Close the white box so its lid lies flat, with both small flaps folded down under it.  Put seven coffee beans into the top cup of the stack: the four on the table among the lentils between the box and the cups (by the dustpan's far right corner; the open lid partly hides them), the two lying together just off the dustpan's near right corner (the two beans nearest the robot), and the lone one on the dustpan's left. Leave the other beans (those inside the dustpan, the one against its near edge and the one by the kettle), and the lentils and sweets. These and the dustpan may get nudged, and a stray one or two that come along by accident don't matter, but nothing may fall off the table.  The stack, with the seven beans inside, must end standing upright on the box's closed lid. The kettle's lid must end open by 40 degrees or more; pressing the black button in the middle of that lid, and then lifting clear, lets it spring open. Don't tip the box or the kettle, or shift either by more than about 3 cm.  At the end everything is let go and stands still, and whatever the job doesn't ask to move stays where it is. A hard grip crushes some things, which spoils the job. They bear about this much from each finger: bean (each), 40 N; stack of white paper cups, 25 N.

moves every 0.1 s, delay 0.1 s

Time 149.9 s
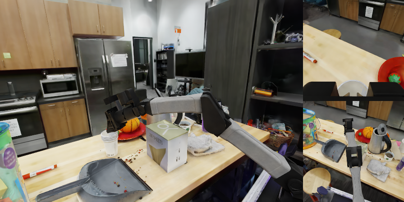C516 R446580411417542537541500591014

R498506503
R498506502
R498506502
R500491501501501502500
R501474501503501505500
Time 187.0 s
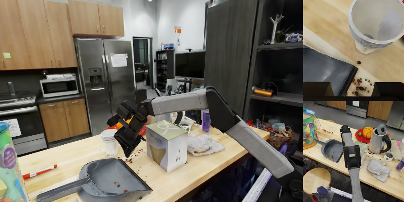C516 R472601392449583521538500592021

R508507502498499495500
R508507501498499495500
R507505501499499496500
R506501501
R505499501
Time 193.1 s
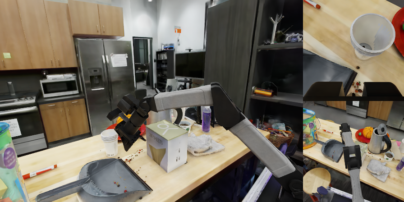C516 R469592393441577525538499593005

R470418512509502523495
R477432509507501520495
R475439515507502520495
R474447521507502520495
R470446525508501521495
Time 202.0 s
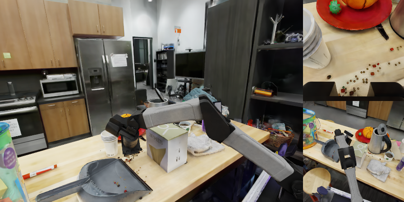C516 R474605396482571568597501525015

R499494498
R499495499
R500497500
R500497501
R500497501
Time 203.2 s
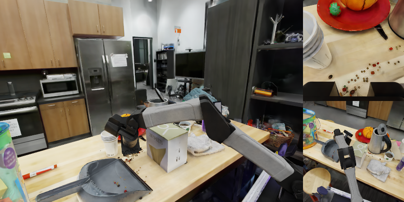C516 R473604396482570569597502524017

R499505507
R500509506
R503515504499501497500
R504517503499501496500
R504517503499501496500
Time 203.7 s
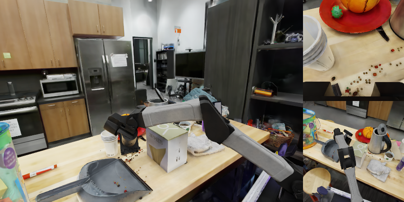C516 R472604396481570569597503524021

R504516503499501497500
R504515503
R503514503
R503516503499501497500
R503517503499501497500
R503517503499501497500
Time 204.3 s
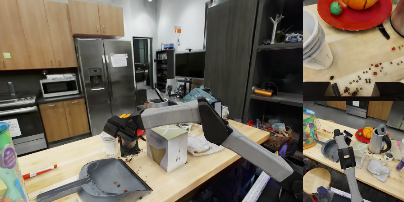C516 R472606396482570569597501524021

R503514503
R503510503
R503508503
R503508503
R503508503
R503508503
R503507503
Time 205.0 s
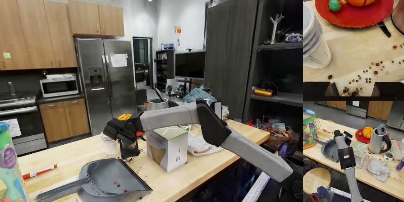C516 R472608396484571569597500523021

R502504503
R501503501
R501503500
R501503500
R501503500
R501503500
R501503500
R501503500
R501503500
R501503500
R501503500
R501503500
R501503500
R501503500
R501502500
R501502500
R501503500
R501502500
R501503500500500499479
R500502500500500499479
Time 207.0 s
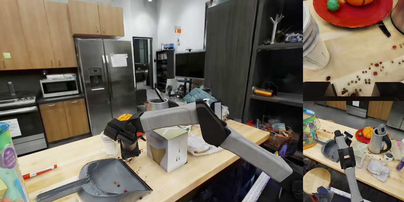C516 R473609397484571569597500522009

R501501500500499499491
R502501500500499499495
R502501500500499499495
R502502500500499499495
R502502500
R502502500
R502501500
R502502500
R502502500
R502502500
R502502500
R502502500
R502494499
R502486499501499501495
R503473497501499503495
R503460496502499505495
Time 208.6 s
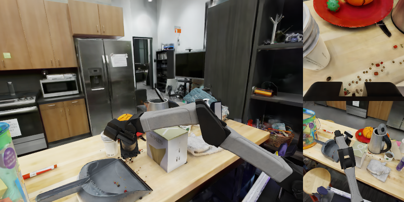C516 R472609397484571569597501522005

R503443497505491506495
R502427498507483508495
R497427499507484509495
R483429501507488514495
R471419504508484517495
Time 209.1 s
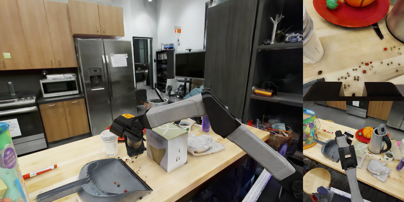C516 R478603398480570569595496531005

R476432500506486514495
R476420501508481515495
R479424501507485515495
R482430499506488514495
R476423502507484515495
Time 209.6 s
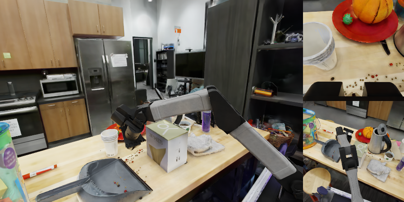C516 R474595400468566568590499543005

R478431499506486513495
R472417504508481515495
R474419503508484516495
R477426500507487516495
R473426502509484516495
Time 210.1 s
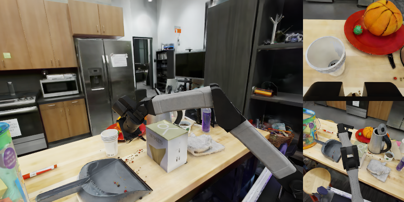C516 R469588402458564564584500555005

R476430499508485514495
R478431499507488515495
R472427504509484516495
R465433508510478515495
R456434513512473516495
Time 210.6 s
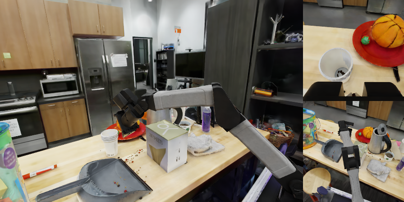C516 R464579405446559560575502566005

R455453513513472515495
R460475508512473511495
R466488501510475508495
R472483495508481508495
R475475493508484509495
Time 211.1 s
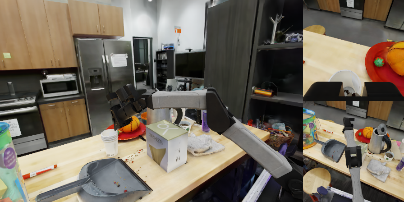C516 R454581412430552548557502582005

R477465494508486512495
R478463496509487513495
R481468498508489511495
R484476498507491509495
R486482497506491507495
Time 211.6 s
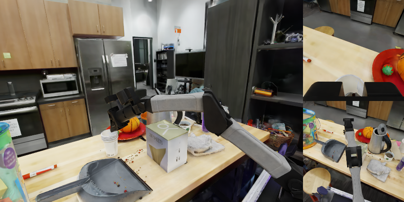C516 R449580413422546543549501587005

R486484495505491507495
R486485495505491507495
R488482495505493506495
R490480494505494506495
R491477493504495506495
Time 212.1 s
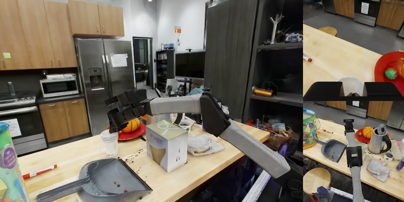C516 R448583413420545540545501589005

R491474493504495506495
R491473493504495506495
R492473494504495506495
R492474494504496506495
R494475495503497506495
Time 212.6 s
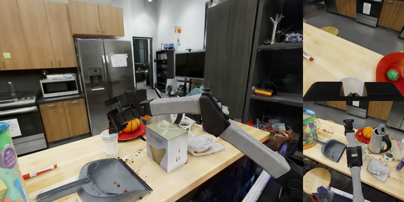C516 R447582413418544538542500591005

R496478497503499505495
R499481498502500504495
R500483498
R501486498
R502487498
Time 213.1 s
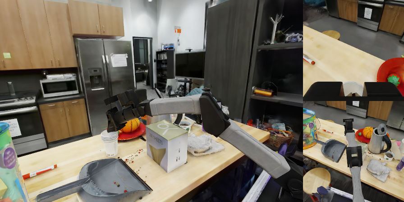C516 R445580413417540538542500591005

R502488498
R501493498
hold
R501507499
R500510499
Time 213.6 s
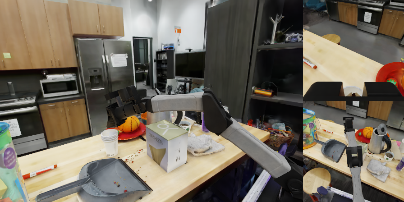C516 R445575413416537538541500591005

R500509499
R500506500
R500505501
R500505501
R500505501
R501505501
R500505501
R500512502499500497495
R499519503498500496495
R499522503498500496495
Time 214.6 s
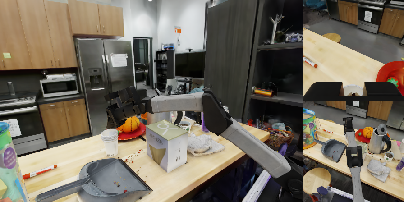C516 R445575412416538538541500591005

R499525502498500496495
R500527502498500495514
R500526502498500495511
R500526502498500495510
R500525502498500495500
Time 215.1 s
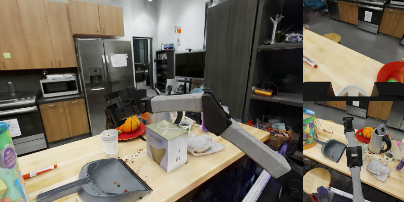C516 R445576412416538538541500591014

R500523502498500496500
R500521502498500496500
R500518502498500497500
R502495501500500500500
R503470500502500504500
